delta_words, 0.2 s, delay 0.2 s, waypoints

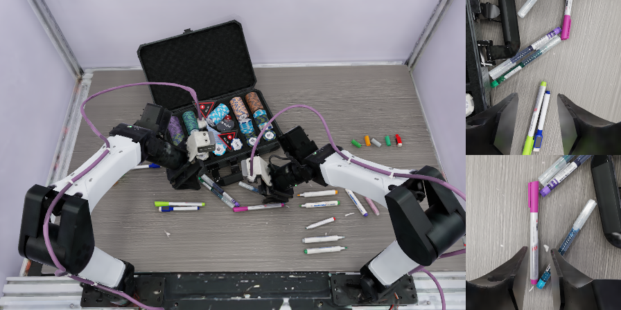R 56 883 389, -70 72 -5, -10 -2 100, 24. L -118 833 418, 69 72 4, 23 -17 -96, 41. Camera 951, -3 86 50, 100 3 0

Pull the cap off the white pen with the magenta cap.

R left 1 down 1 near 3 tipnear 1 cw 1 open 1 L right 1 up 9 tipaway 1 cw 1 tipright 1 open 1
